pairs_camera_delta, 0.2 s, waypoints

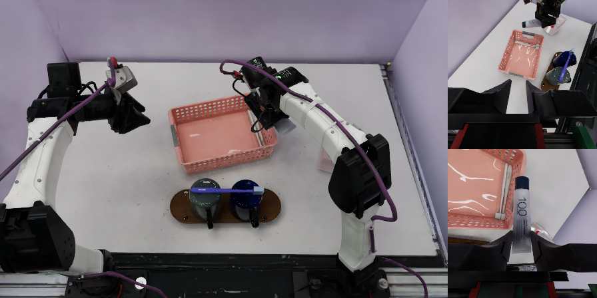R 147 -88 967, 13 1 99, 80 -59 -10, 44. L -197 -87 858, 80 -16 57, 47 75 -46, 34. Camera 952, -1 -52 -86

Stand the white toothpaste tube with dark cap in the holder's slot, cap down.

R: position x=+42 y=-1 z=-29 rotation rx=-1.4 ry=+3.9 rz=-9.4 grip=-44 | L: position x=+0 y=+0 z=+0 rotation rx=+0.0 ry=+0.0 rz=+0.0 grip=+1
